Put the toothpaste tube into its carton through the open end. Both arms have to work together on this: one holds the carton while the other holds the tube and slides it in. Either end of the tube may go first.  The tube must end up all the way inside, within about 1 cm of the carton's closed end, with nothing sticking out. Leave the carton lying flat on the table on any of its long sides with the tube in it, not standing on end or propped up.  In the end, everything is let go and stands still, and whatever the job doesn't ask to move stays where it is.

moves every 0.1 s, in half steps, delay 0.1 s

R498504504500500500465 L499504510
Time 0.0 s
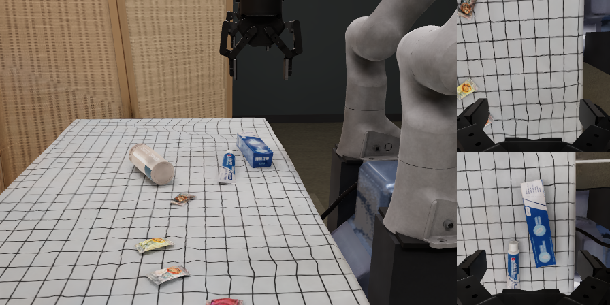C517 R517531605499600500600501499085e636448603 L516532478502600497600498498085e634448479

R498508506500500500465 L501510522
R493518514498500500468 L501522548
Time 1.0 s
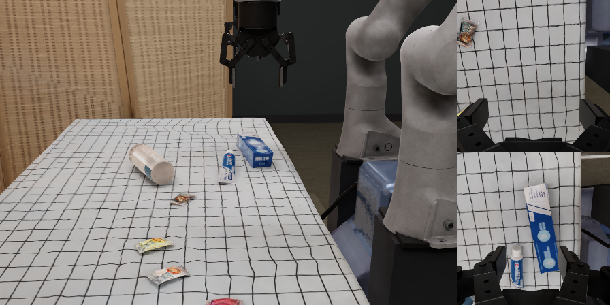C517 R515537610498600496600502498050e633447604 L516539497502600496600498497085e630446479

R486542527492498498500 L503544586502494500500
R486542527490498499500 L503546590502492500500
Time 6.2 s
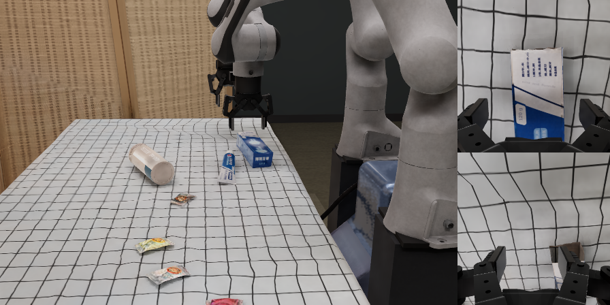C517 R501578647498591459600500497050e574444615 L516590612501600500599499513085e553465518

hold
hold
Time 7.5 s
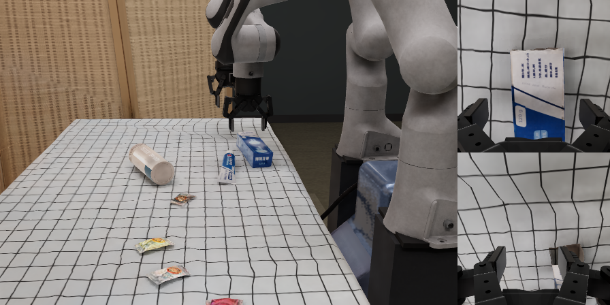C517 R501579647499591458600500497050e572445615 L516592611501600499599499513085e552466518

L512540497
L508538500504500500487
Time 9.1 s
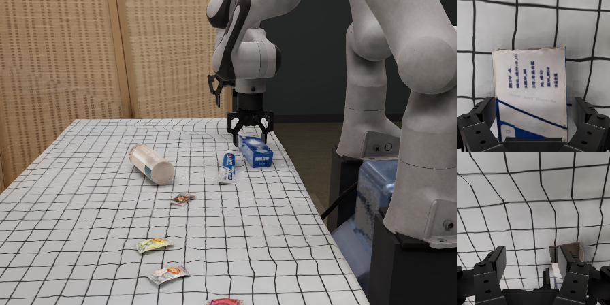C517 R501578647499591458600500497050e573445615 L518602611500600500599500512072e550470521

hold
hold
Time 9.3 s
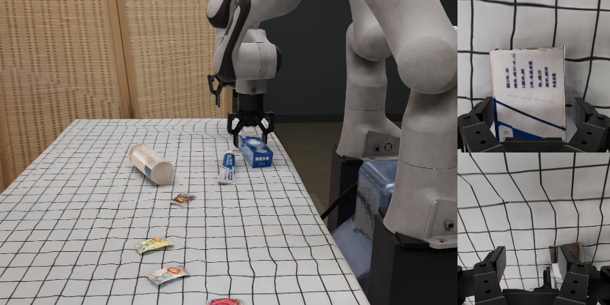C517 R501578647499591458600500497050e573445615 L518602611500600500599500512072e550470522

hold
hold
L500498500500500500460
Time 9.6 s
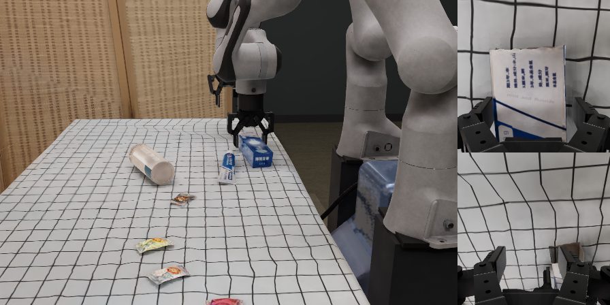C517 R501578647499591458600500497050e573445615 L518602611500600500599500513072e550470522

L500498500500500500460
L500498500500500500460
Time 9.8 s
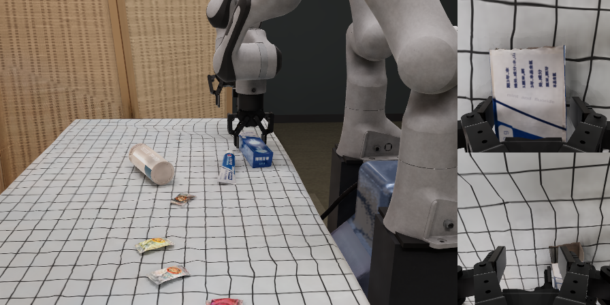C517 R501578647499591458600500497050e573445615 L518602611500600500599500513063e550470522

L500498500500500500460
L500498500500500500460
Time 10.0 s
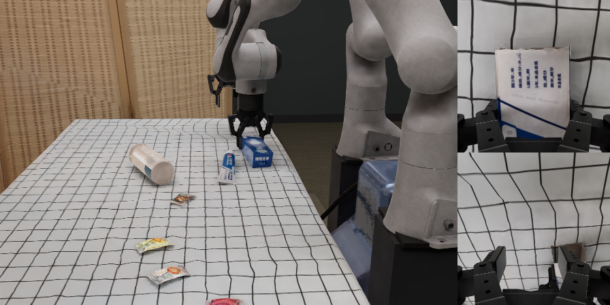C517 R501578647499591458600500497050e573445615 L518602611500600500599500513050e550470522

L500498498500500500460
R498502494 L500490496500500500460
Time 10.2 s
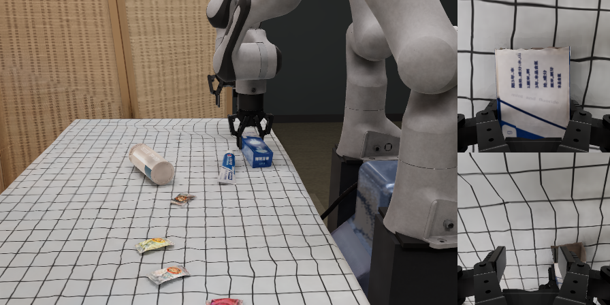C517 R501578647499591458600500497050e573445615 L518602611500600500599500513050e550470521

R497502484 L498482492
R496504460 L496466468
R494506436 L493452444
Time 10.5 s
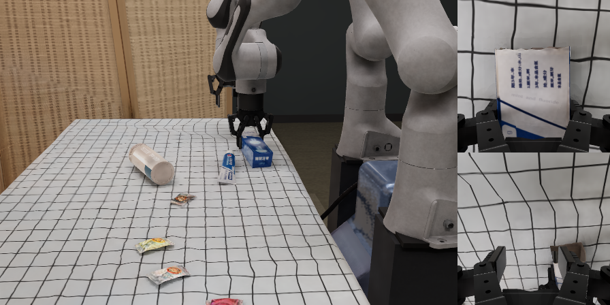C517 R501578646499591458600500497050e573444615 L518602611500600500599500513050e550470521

R493506417 L491444419
R493506407 L492442403502502496490
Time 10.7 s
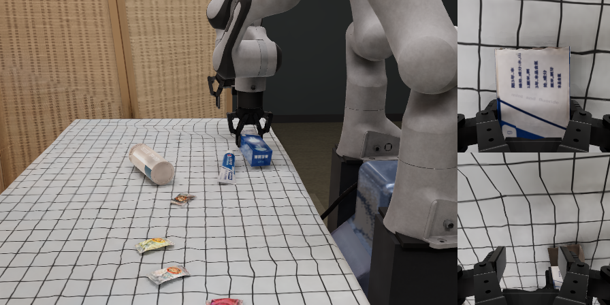C517 R501579642500591458600499498050e574444614 L517600608499600500599501513050e551468519

R494502424 L499452418502504494490
R496502424 L501458414507506490490
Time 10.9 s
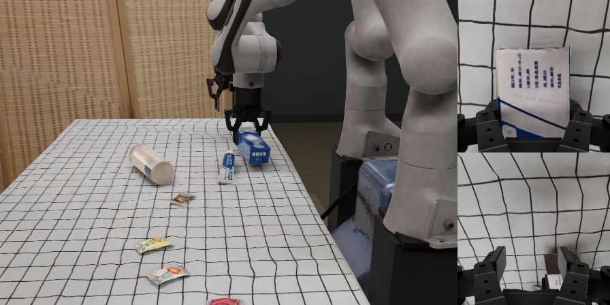C517 R501580636500591458600499499050e575444613 L515596602498600500599502513050e553464515

R496500424 L503460414509506486490
R496500434 L506468428511506487490
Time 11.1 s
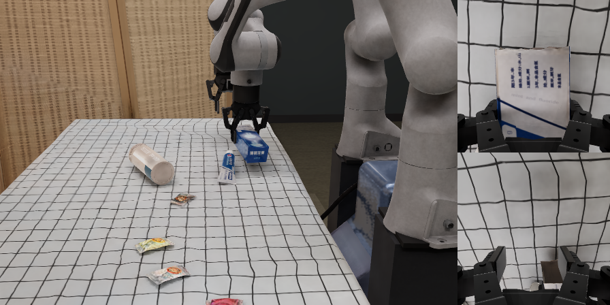C517 R501580631500591458600499499050e577443612 L514594596500600501599500513050e554460511

R496500428 L500468422511508489490
R496502424 L499466418513508489490
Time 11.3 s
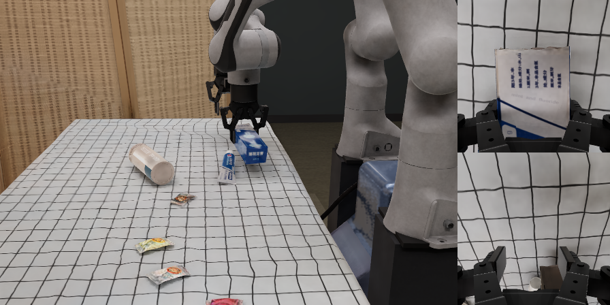C517 R501580626500591458600499499050e578442611 L513592590502600503599497512050e555458507

R498502434 L502470430511508489490
R498504428 L498468424511508489490
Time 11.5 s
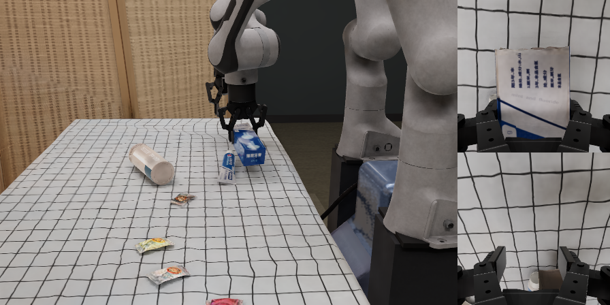C517 R501580621500591458600499498050e579442611 L512590585505600505599495511050e556455503

R498504424 L497466420513508489490
R498502434 L500470436513508491490
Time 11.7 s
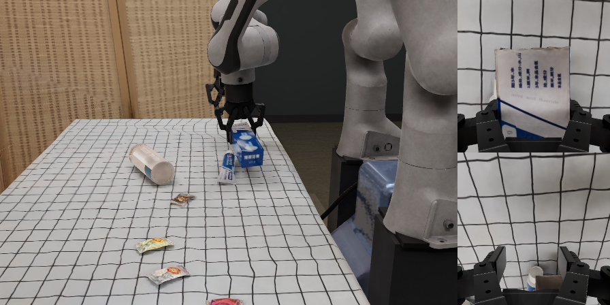C517 R501581616500591458600499498050e580442610 L511589579508599507599492509050e557453499

R500504428 L494470428513508491490
R500506424 L492470423513510491490
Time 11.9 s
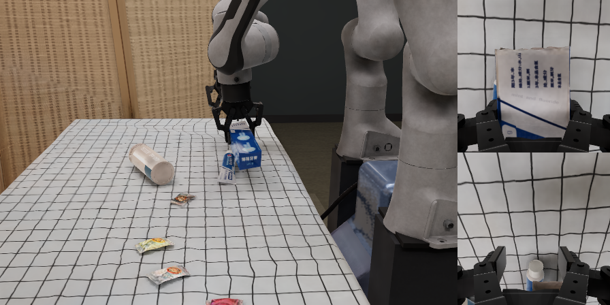C517 R501581612500591458600499498050e581442609 L510587575510599509599490508050e558452497

R500506434 L496472438513508491490
R500510428 L492472431511508491490
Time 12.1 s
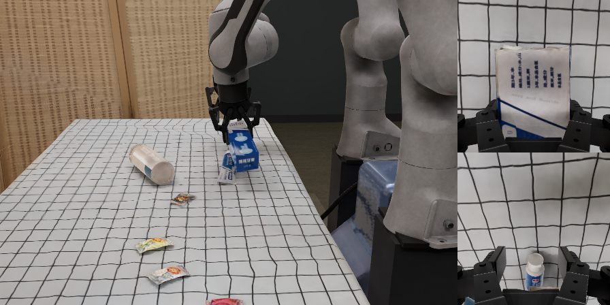C517 R501581606500591458600499498050e582441608 L508586568512599512599487507050e560450493

R500512430 L494470432511510489490
R500512436 L497472440511510489490
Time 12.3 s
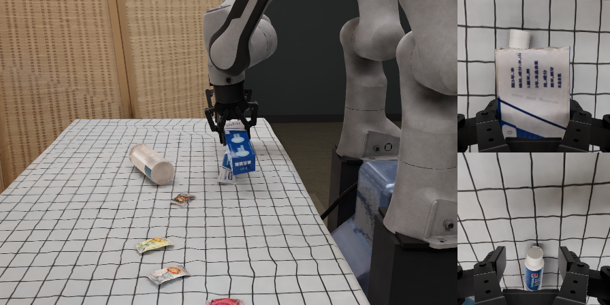C517 R502582601500591458600500498050e582441607 L506585563513598514599486506050e562449491

R499516442 L497472446509508490490
R499518452 L501476456506508492490
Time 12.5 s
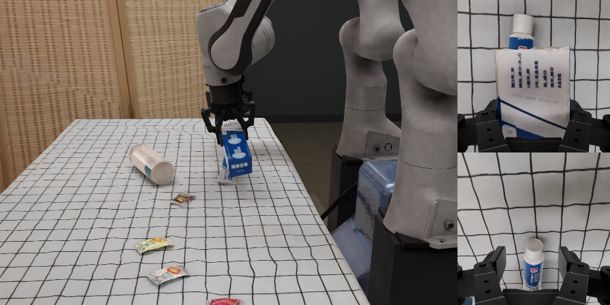C517 R502583596500591458600500498050e582441606 L504583558515598516599484504050e564448489

R498518460 L502476464506508492490
R498520468 L505478474506506492490
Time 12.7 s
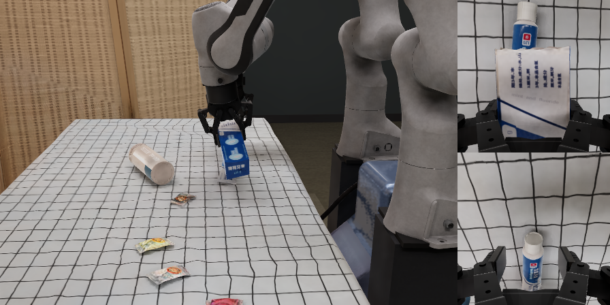C517 R502583593499591458600500498050e582441605 L503583554516597516598483503050e565447488

R496520474 L507480480506506492490
R495520478 L507482484504506494490
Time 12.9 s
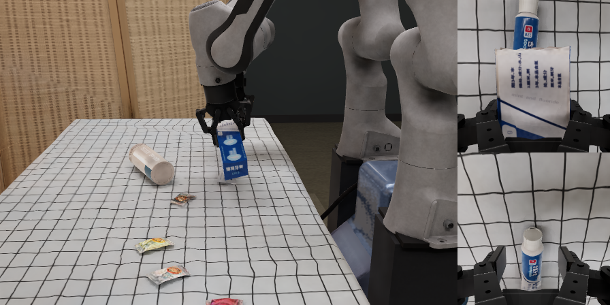C517 R503584591499590457600500498050e581441605 L502582551517597517598482503050e566446487

R495524482 L509484486504506494490
R495526484 L507484488504506494490
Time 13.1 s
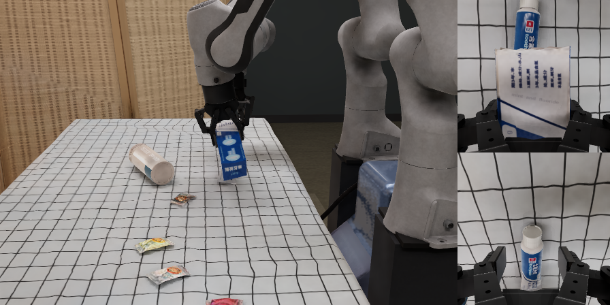C517 R503584589499590457600500497050e581441604 L502581550517597517598482502050e566446487

R495528484 L507484488504504494490
R493528486 L507484488506504494490
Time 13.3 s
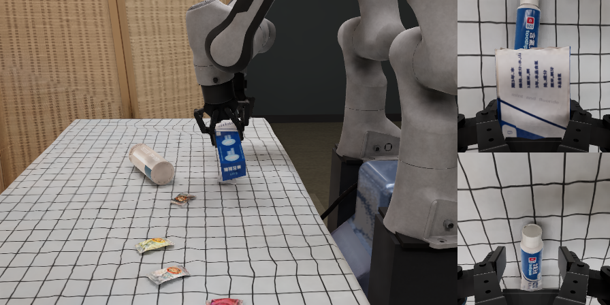C517 R503585588498590457600500497050e581442604 L501581548518597516598482502050e566446487

R493524490 L508484494506504494490
R492522492 L510486499504504496490
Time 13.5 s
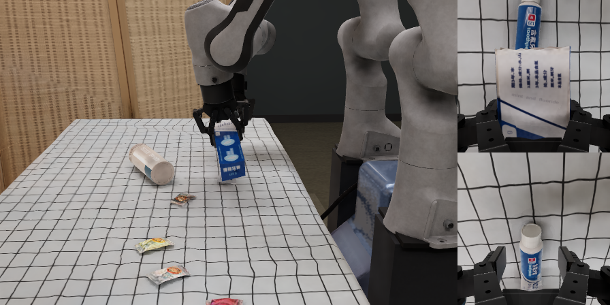C517 R503586588499590457600500496050e580442604 L501581547518597517598481502050e567446487

R490518495 L512486503504504496490
R490516495 L512488503504504496490
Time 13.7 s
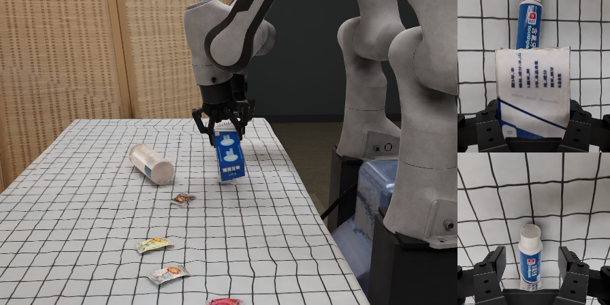C517 R503586587499591458600499496050e579442603 L501581547518597517598482502050e567446486

R490514495 L512488505504504496490
R490514495 L512488505504504494490
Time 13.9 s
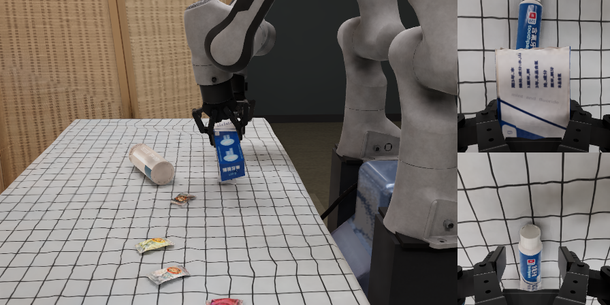C517 R503587587499591458600499496050e579442603 L501581547518597517598481502050e567446487

R490514495 L510490505504504496490
R490510495 L506492502
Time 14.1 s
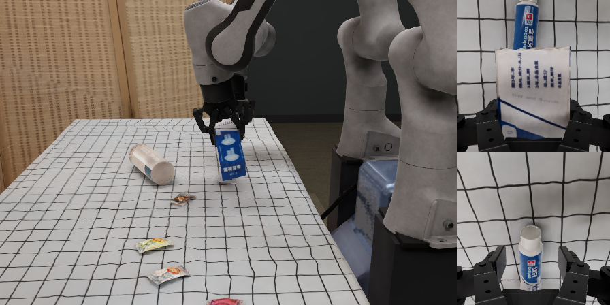C517 R503587587499591458600500496050e578442603 L502580547519597518598480501050e568445487

R492506498 L502494502
R494502500
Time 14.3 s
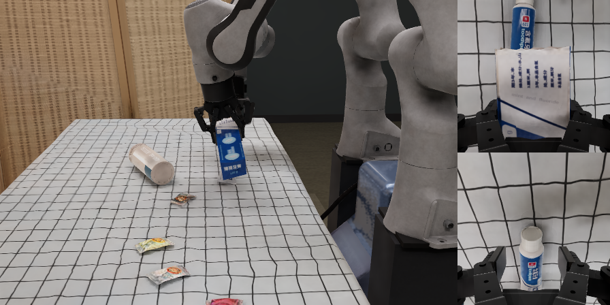C517 R502588587499591458600500497050e577442602 L502579547520596518598480500050e568445487

hold
hold
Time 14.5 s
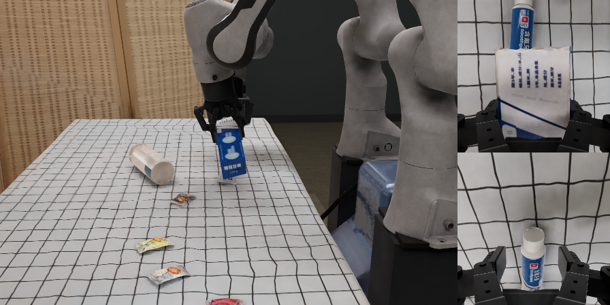C517 R502589587499591459600500497050e576443602 L502579547520596518598480500050e569445487

hold
hold
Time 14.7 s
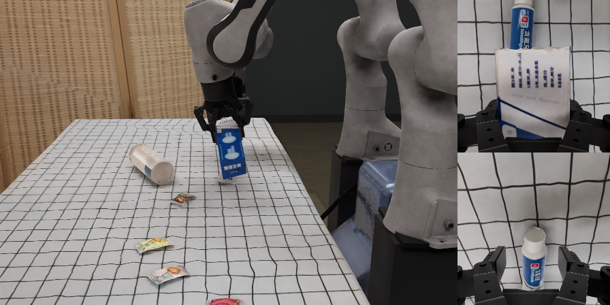C517 R502589587499591459600500497050e576443602 L502579547520596518598480500050e569445487

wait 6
R506510500498502500500
R508522498498506500500
R510538495
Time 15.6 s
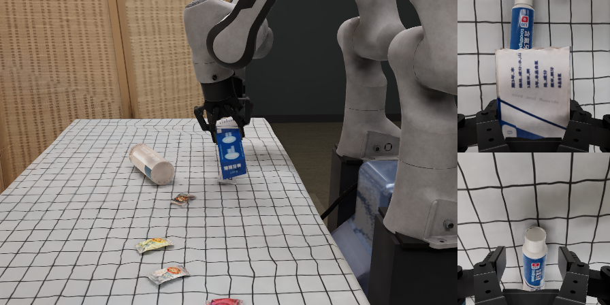C517 R502589586498591458600500496050e576443602 L502579547520596518598480500050e569445487

R511552491
R509550490
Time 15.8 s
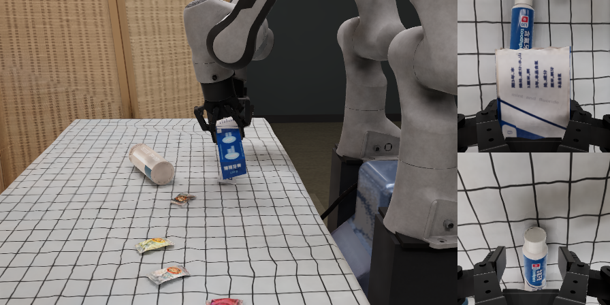C517 R502590586497590457600501494050e575443602 L502579547520596518598480500050e569445487

R505548488504500496491
R499542486504500498491
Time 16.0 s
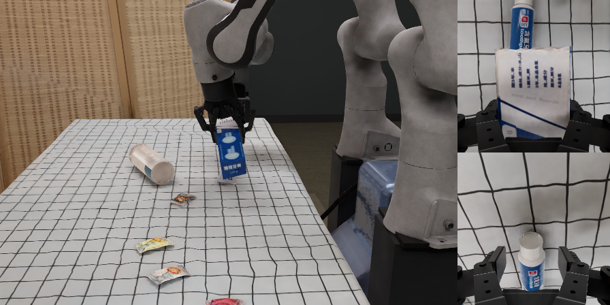C517 R503593586497590457600500493049e572444601 L502579547520596518598480500050e569445487

R495536486504500498494
R493532488
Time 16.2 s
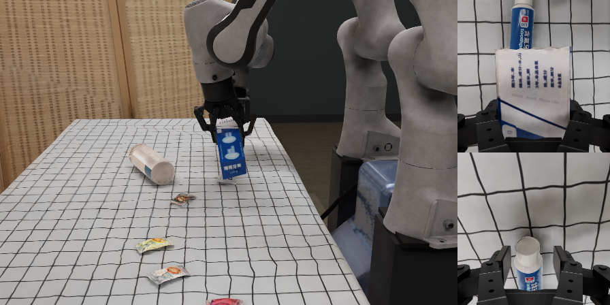C517 R504596585497590457600500493041e570445600 L502579547520596518598480500050e569445487

R493528490
R491528489
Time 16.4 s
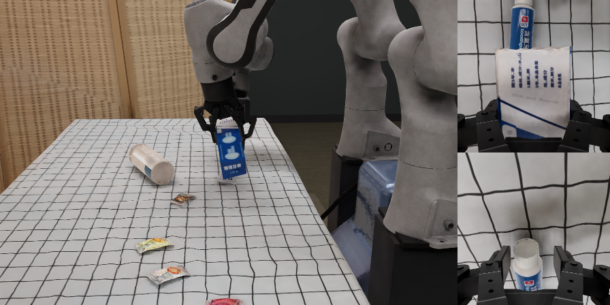C517 R504597584497590457600500493042e569445599 L502579547520596518598480500050e569445487

R491528489
R493528490
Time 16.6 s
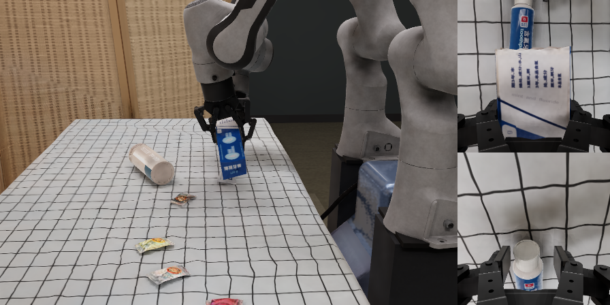C517 R504598583497590457600500493042e567446598 L502579547520596518598480500050e569445487

R492524492
R492518496
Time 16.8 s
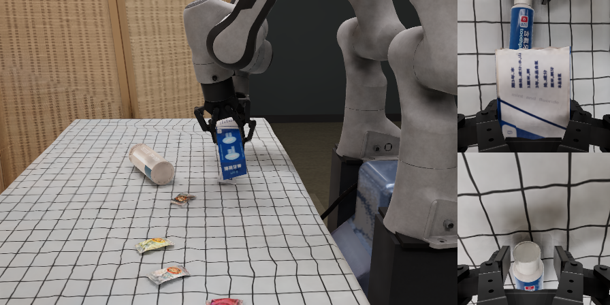C517 R504599583497590457600500493042e566447598 L502579547520596518598480500050e569445487

R492514496
R492512498
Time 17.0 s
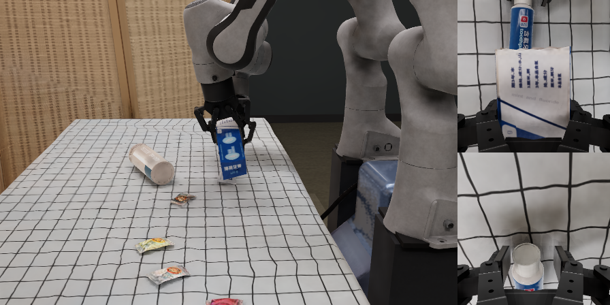C517 R503600583497590457600499493042e565447597 L502579547520596518598480500050e568445487

R494510498
R494510498
R496510496
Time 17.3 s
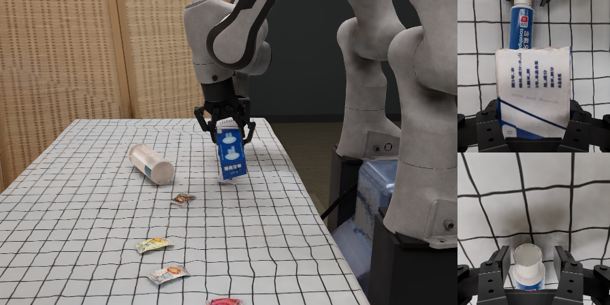C517 R503600583497591458600500493042e565447597 L502579547520596518598480500050e568445487

R496508498
R498506498
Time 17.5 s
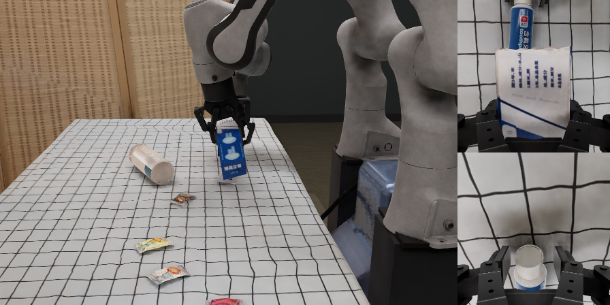C517 R503601582498591458600500493042e564448597 L502579547520596518598480500050e568445487

hold
hold
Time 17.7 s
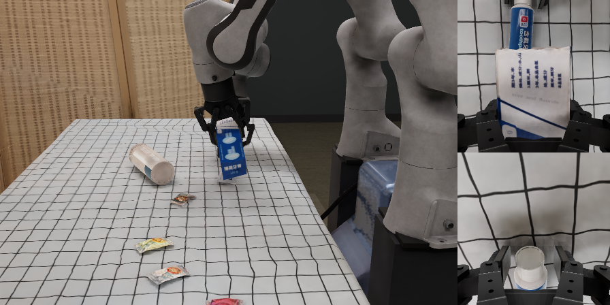C517 R503602582498591458600499493042e563448597 L502579547520596518598480500050e568445487

hold
hold
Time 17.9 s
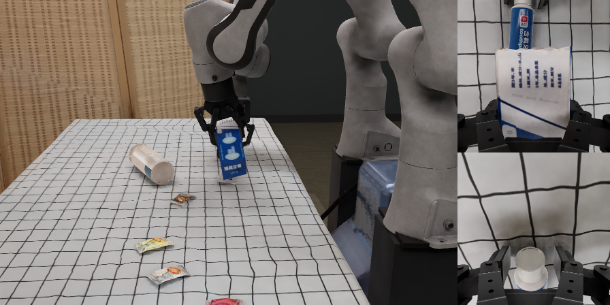C517 R503602582498591459600499493042e563448596 L502579547520596519598480500050e568445487

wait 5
R500496500498500500460
R500496500498500500460
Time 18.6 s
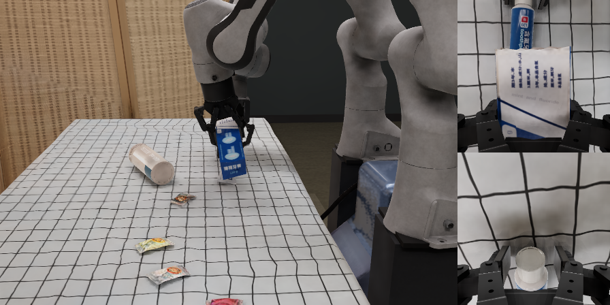C517 R503602582498591459600499493040e563448596 L502579547520596519598480500050e568445487

R500496500498500500461
R502496500498500500470
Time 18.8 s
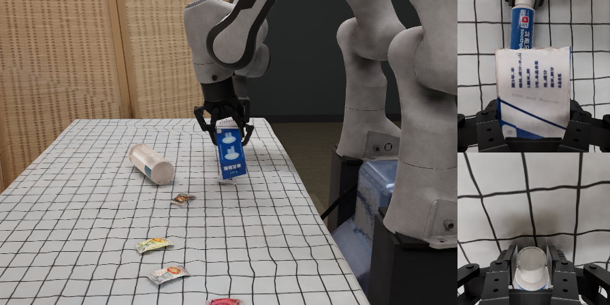C517 R502602582498591459600500493026e563448596 L502579547520596519598480500050e568445487

R504498500498500500476
R504498500498500500476
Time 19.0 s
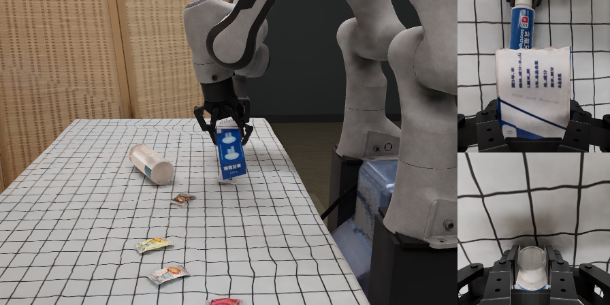C517 R502602582498591459600500493024e563448596 L502579547520596519598480500050e568445487

R504488504498500500476 L501500486500502500490
R506480506 L500502472
R505454512500498504490 L499502444500508500490
R507428518502496506490 L501502418500512500490
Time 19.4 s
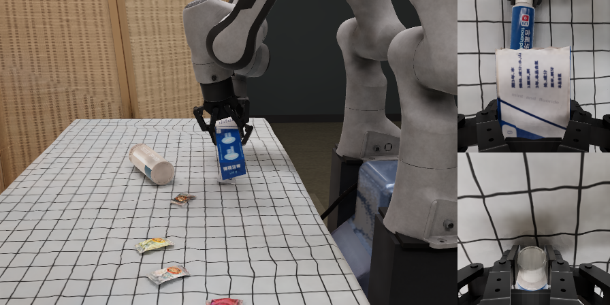C517 R502601583497591459600500494024e564448597 L501579546520596519598480500050e568445486

R509406523503496512490 L506502402498514500490
R511390525505498516490 L510498396498514498490
